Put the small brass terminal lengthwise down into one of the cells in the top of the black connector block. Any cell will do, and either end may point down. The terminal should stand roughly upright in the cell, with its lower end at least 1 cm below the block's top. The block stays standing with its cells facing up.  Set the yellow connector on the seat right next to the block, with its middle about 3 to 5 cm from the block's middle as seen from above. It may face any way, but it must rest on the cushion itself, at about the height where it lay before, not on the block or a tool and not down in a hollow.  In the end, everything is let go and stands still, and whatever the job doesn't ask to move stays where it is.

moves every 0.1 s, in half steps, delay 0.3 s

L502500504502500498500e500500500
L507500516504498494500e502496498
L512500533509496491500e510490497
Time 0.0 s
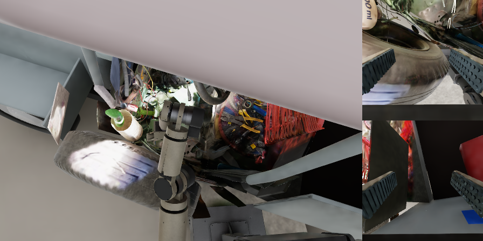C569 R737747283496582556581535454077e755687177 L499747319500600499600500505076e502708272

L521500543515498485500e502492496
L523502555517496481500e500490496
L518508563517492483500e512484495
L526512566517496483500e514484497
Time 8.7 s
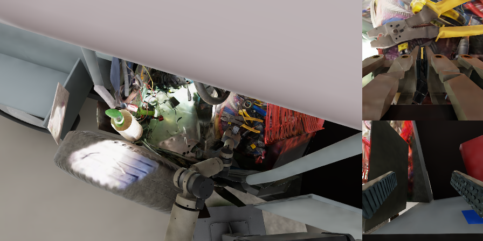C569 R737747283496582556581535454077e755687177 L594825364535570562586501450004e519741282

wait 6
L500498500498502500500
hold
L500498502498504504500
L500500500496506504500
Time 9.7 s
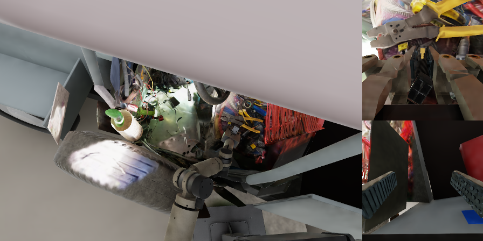C569 R737747283496582556581535454077e755687177 L594825364535571561586501449013e519742282

L502498502498506502500e498506500
L502502502e496512502
hold
L500502498
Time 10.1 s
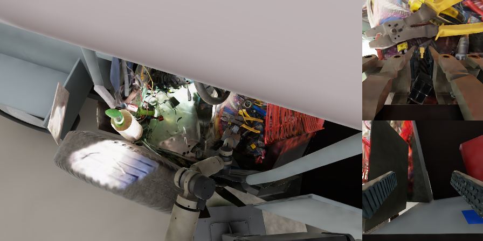C569 R737747283496582556581535454077e755687177 L594825364536572559585502447013e520740281

hold
L500502500
hold
hold
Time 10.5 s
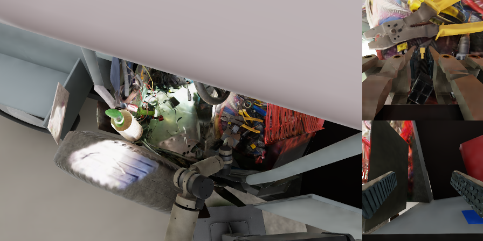C569 R737747283496582556581535454077e755687177 L594825364536573559584502446013e519742282

hold
hold
L500500500498502502487
L500500500498502502487
L502498498500500500493
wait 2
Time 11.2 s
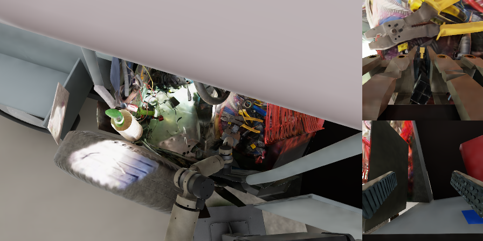C569 R737747283496582556581535454077e755687177 L594826365536573558584502446006e520742282

hold
hold
hold
hold
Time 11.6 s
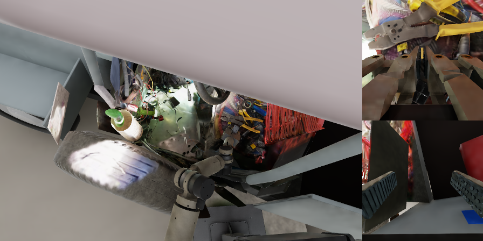C569 R737747283496582556581535454077e755687177 L594825364536573558584502446004e520741281

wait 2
L500488500
L500474500
L498464498505512510497
L494460494511522521497
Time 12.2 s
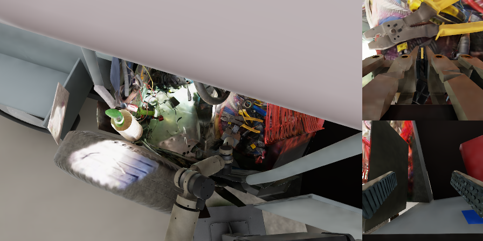C569 R737747283496582556581535454077e755687177 L594825364536573558584502446004e520740281

L491474489516532531497
L489490485520544539497e500476498
L487494483521554549497e502474496
L485494479523560557497
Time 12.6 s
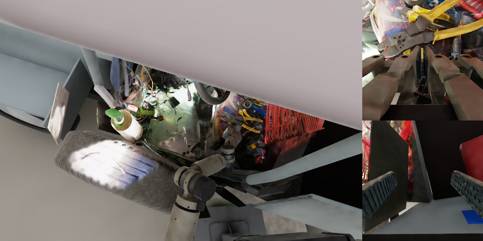C569 R737747283496582556581535454077e755687177 L593818363534574558575515436004e520733281

L483492477524566560497
L481492477526572564497
L481492477524572566497
L481492477520572563497e504474492
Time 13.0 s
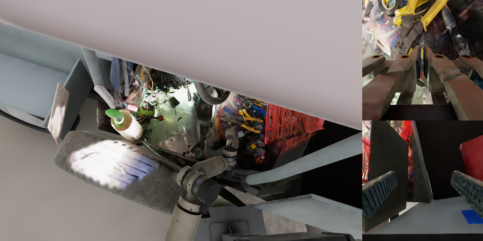C569 R737747283496582556581535454077e755687177 L590817358529577557527550418004e522725279

L483494479517568557497e494486498
L487496479515564553497
L489500483511554545497
L493504490508544537497e498502502
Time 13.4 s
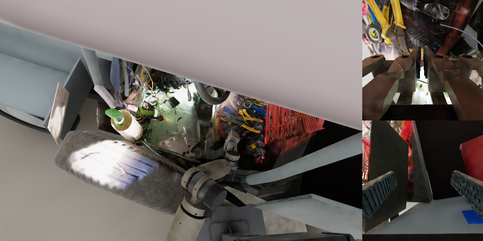C569 R737747283496582556581535454077e755687177 L586816353521580556452558434004e525718277

L496506494506532526497e487516509
L500510496503520514497
L502508500502510506497
L502506502
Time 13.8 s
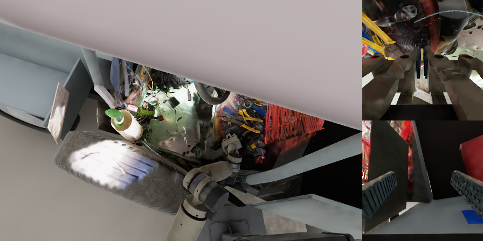C569 R737747283496582556581535454077e755687177 L583817349516582555415540466004e526716276

Le487520509
Le485516509
hold
hold
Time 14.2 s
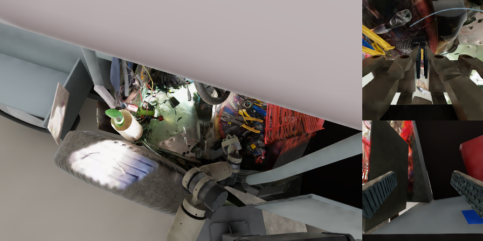C569 R737747283496582556581535454077e755687177 L583818349516582555411536472004e526718277

hold
hold
hold
hold
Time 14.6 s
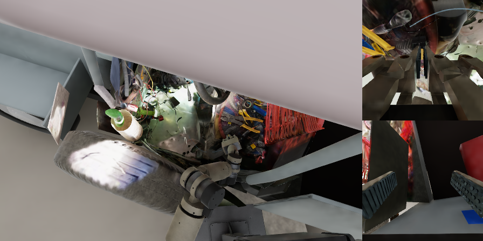C569 R737747283496582556581535454077e755687177 L584818349516582555411536472004e524719277

hold
L502502500
L502504500
L502508500500500498497
L504510502500498496497e479526513
L502510502e479530513
L504510498500500496497
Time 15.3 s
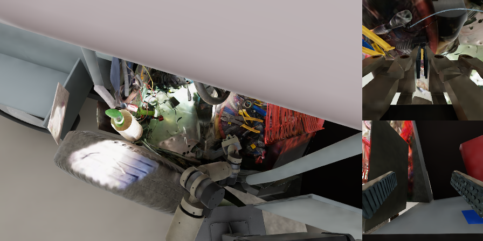C569 R737747283496582556581535454077e755687177 L584819349517582555411537472004e524720278

L504508500
L502506500
L502504500
L502506502
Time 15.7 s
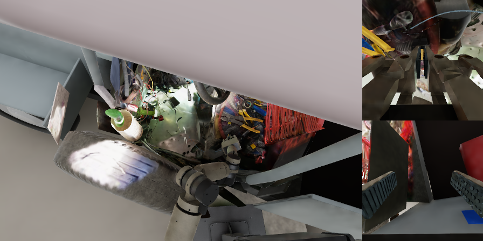C569 R737747283496582556581535454077e755687177 L585821350518581555412539472004e521724280

L502504500
L500502500e494514504
Le492512504
hold
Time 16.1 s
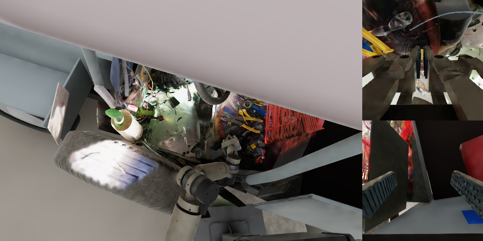C569 R737747283496582556581535454077e755687177 L585822350518581555412539472004e521725280

hold
hold
hold
hold
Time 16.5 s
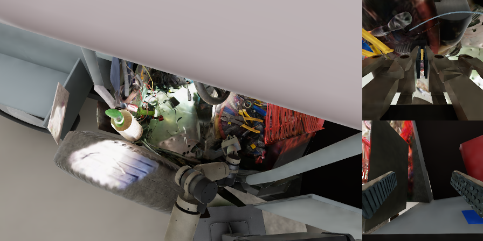C569 R737747283496582556581535454077e755687177 L585822350518581555412539472004e520727280

L500500500500500500514
L500500500500500500508
L500500500500500500505
hold
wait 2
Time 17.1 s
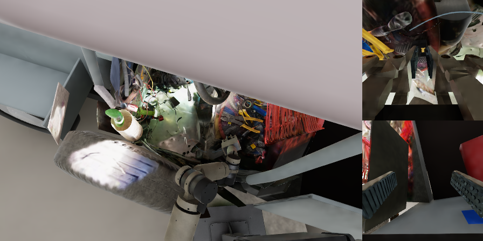C569 R737747283496582556581535454077e755687177 L585822350518581555412539472012e520727280

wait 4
L498494496
L496488494
L498482492496494494500
L503476486493490488500
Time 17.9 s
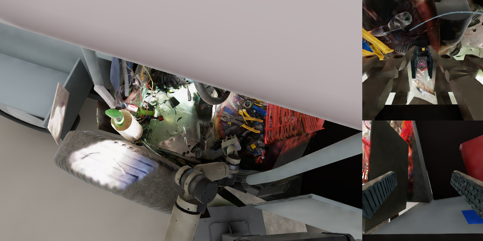C569 R737747283496582556581535454077e755687177 L585822350518581555412539472012e520726280

L513480487487478477508
L523488487480466467508
L531494484471456456511
L537494484465446448507e494498500
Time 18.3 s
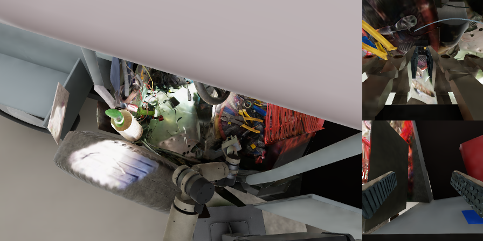C569 R737747283496582556581535454077e755687177 L585818347521582553418544464013e517724280

L543494483459440447509e504494498
L543492483453438449506
L547494481447438451508
L545496481445438455506e512508501
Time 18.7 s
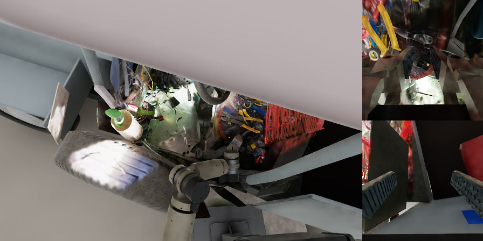C569 R737747283496582556581535454077e755687177 L593816343533584542458553427026e515725281

L547500483448442461500e524506497
L543504491452450469500
L541514490459460475500
L539518492467468482500e536528496
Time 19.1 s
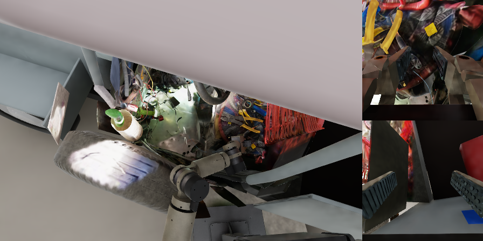C569 R737747283496582556581535454077e755687177 L604815339548584527517521404034e516729281

L526516496479482489500e532514494
L514512501490492495500
L506506500
hold
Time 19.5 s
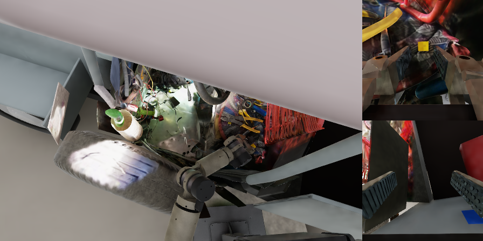C569 R737747283496582556581535454077e755687177 L612818337556581518544489411035e522735281

hold
hold
L504506500
L506510502
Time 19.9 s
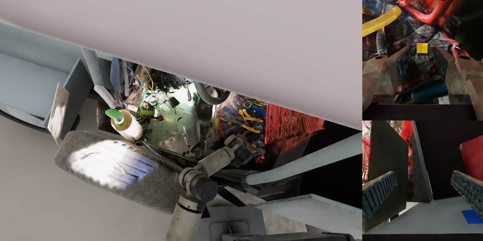C569 R737747283496582556581535454077e755687177 L613819337556581517546485413035e524737281

L510516503498498500500
L512520503
L510518501
L510514501e518506495
L508510502e514502495
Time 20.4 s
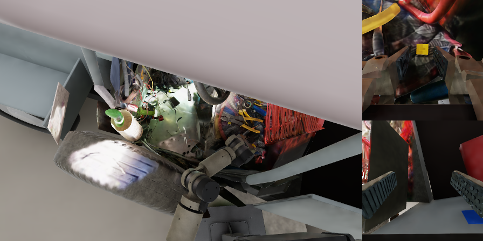C569 R737747283496582556581535454077e755687177 L615821338556581516548485413035e527739280

L504506502
hold
hold
hold
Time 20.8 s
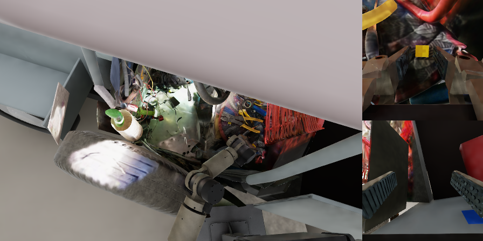C569 R737747283496582556581535454077e755687177 L617824338556581516548484413035e530742279

hold
L500500500500500500495
L500500500500500500495
L500500500500500500495
L500500500500500500495
L500500500500500500495
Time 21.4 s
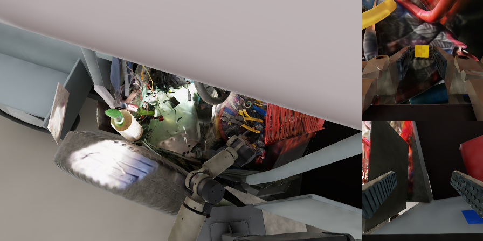C569 R737747283496582556581535454077e755687177 L617824338556581516548484413032e530742279

L500500500500500500495
L500500500500500500495
L500500500500500500495
L500500500500500500495
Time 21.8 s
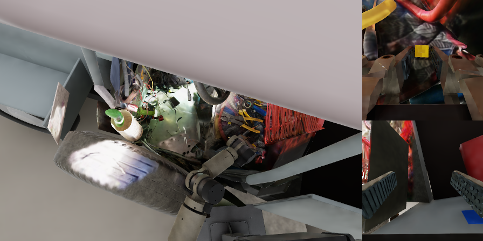C569 R737747283496582556581535454077e755687177 L617824338556581516548484413026e530742279

L500500500500500500495
L500500500500500500495
L500500500500500500495
L500500500500500500508
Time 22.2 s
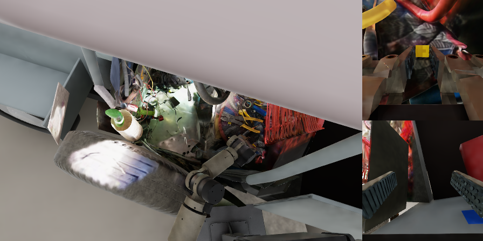C569 R737747283496582556581535454077e755687177 L617824338556581516548484413021e530742279

hold
hold
hold
L498486500
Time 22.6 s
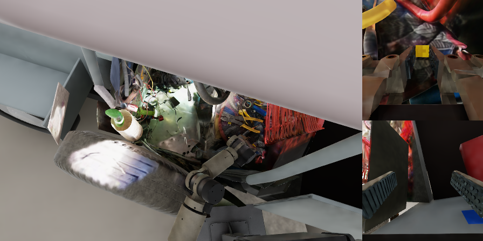C569 R737747283496582556581535454077e755687177 L617824338556581516548484413021e530742279

L498472500
L491460509502496500500
L485452515502492502500
L464468536504484506500
L447486555507476508500
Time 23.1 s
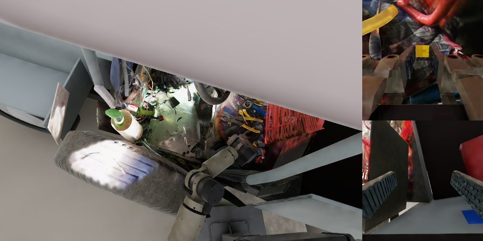C569 R737747283496582556581535454077e755687177 L616820339556581517548485414021e529739279

L436494564511472511500
L430498572511468511500
L436502564509472509500
L442506557512476507500
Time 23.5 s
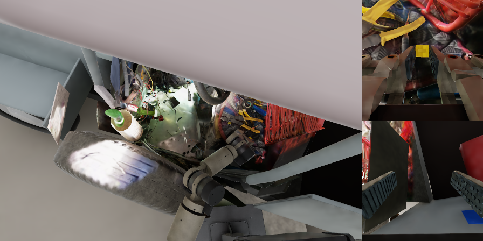C569 R737747283496582556581535454077e755687177 L607815348549583528561491421021e528731279

L462518534508484504500
L479530513502492502500e494524506
L490536503e487532509
L498538496
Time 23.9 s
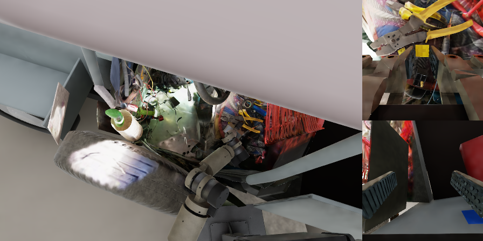C569 R737747283496582556581535454077e755687177 L594816361537582544576501435021e529728278

L500528496
L498520498
L500510500
L500504500e486516505
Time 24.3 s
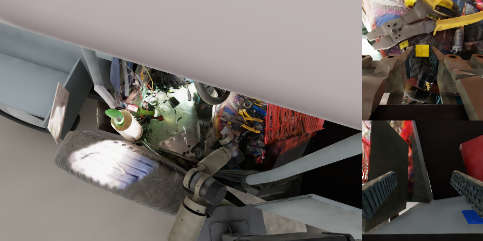C569 R737747283496582556581535454077e755687177 L592823362535582545578502437021e527732279

Le486514505
hold
hold
hold
